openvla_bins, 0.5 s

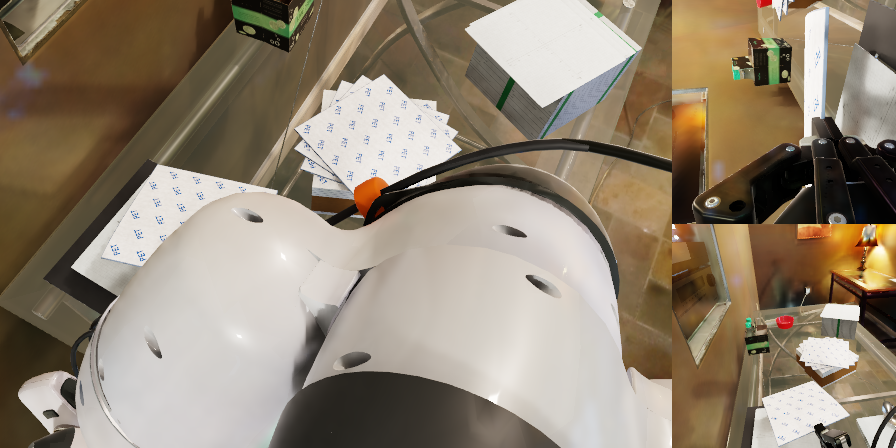R -197 68 707, 19 -74 65, -11 64 76, 3. Camera 801, 6 -45 -89

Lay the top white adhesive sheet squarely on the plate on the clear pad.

94 120 130 118 143 164 1
